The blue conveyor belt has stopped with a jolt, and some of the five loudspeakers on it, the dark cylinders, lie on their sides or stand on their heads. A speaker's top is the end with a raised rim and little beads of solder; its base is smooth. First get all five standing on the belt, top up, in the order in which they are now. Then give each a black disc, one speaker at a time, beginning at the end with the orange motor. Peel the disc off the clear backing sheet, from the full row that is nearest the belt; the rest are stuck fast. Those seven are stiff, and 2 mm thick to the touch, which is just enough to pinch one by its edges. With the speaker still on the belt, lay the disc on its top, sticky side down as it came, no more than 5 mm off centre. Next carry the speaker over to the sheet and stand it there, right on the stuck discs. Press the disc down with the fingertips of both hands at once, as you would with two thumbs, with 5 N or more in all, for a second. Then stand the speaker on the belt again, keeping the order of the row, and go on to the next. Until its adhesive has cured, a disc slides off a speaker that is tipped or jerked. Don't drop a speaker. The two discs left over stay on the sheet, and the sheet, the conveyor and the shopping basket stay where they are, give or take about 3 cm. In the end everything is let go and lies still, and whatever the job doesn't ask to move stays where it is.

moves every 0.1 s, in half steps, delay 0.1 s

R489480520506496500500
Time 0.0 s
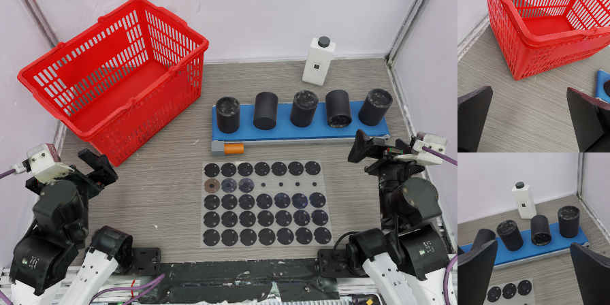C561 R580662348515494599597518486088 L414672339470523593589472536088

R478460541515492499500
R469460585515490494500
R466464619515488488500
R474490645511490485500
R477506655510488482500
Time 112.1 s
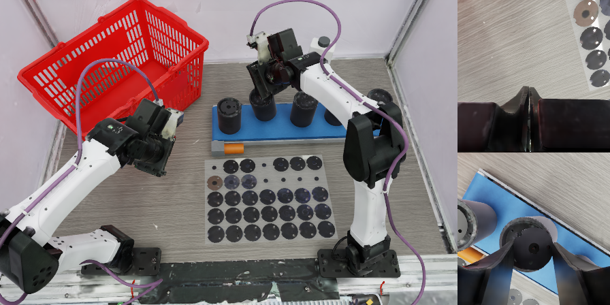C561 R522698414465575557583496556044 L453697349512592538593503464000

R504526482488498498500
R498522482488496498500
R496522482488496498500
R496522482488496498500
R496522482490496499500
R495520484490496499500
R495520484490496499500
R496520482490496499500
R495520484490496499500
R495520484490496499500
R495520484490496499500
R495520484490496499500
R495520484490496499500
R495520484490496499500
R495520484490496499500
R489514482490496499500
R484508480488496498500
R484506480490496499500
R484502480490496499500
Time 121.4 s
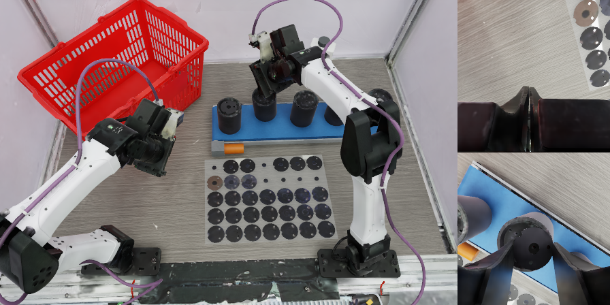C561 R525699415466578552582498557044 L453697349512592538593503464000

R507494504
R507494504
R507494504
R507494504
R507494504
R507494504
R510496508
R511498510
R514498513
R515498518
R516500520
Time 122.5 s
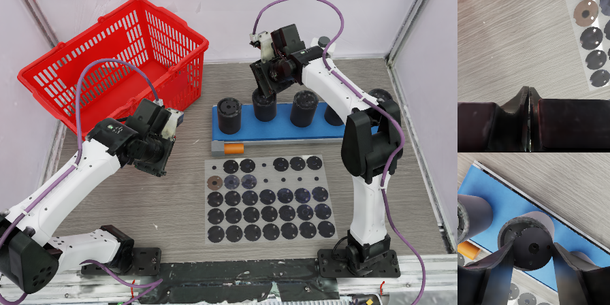C561 R525699415465578551582499557044 L453697349512592538593503464000

R517500525
R516500527
R517500531506502496500
R515502530506502496500
R514502532506502496500
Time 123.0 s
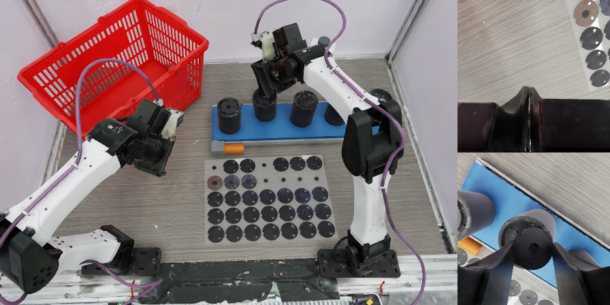C561 R525699413463579549582502558044 L453697349512592538593503464000

R516506535508504494500
R519510538509506492500
R519510538511506493500
R521508539511506493500
R519506538511506493500
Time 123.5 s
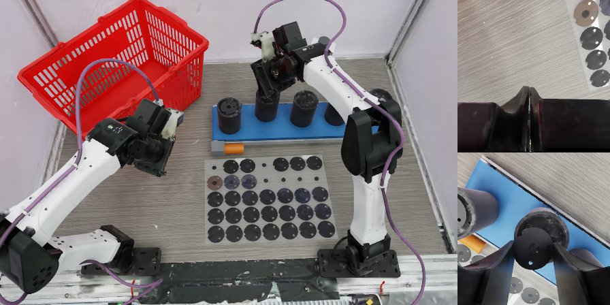C561 R525699413463580547581504558044 L453697349512592538593503464000

R516498535513504494500
R508490526512502496500
R501488515510500497500
R498490506507500498500
R497494501
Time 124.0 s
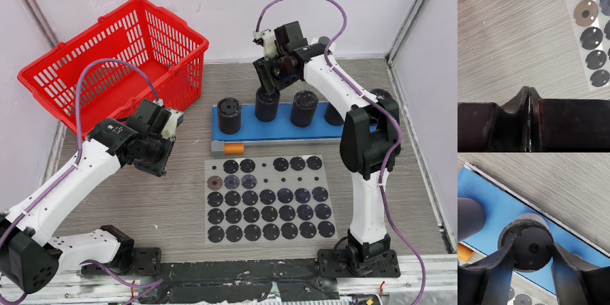C561 R527700418466579552583499556044 L453697349512592538593503464000

R497498497
R498500493
R500500494
R500500494
R500500494
R500500494
R500500494
R500500494
R500500494
R499490491499498502500
R499480491503500503500
R494476485
R491472482505500504500
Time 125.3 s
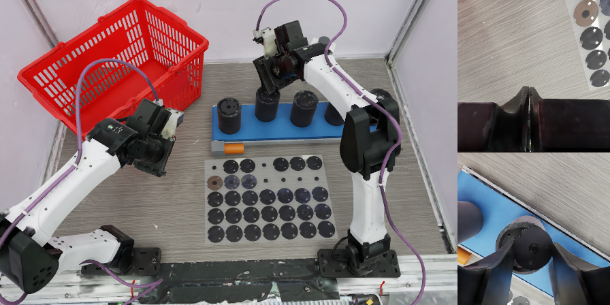C561 R527699418467578553583497556044 L453697349512592538593503464000

R489474482505500504500
R487482483
R487498489501500503500
R489512496499500502500
R492520499497502501500
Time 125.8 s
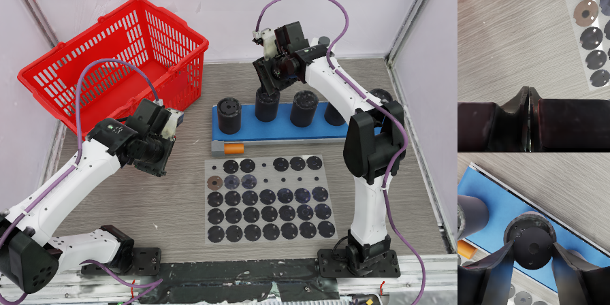C561 R527697415466577553582497557044 L453697349512592538593503464000

R494522500496502501500
R493518502
R493518502
R493518502
R493518502
R493518502
R493518502
R493516502
R493516502
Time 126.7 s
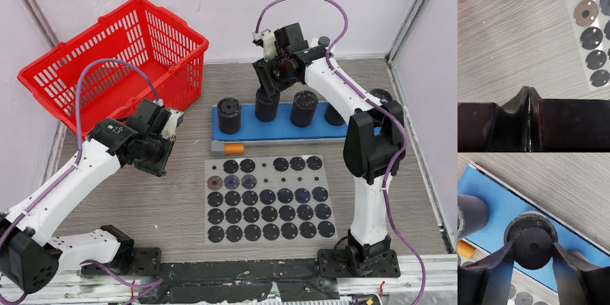C561 R527698415466577553582498556044 L453697349512592538593503464000

R496516501
R497512501
hold
hold
hold
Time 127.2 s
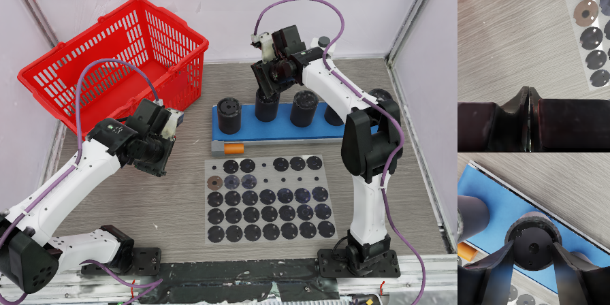C561 R526700415466578552583499556044 L453697349512592538593503464000

hold
R502502501
R502504501
R502506501499500497500
R503508499
R503508499
R501506498
R501504498
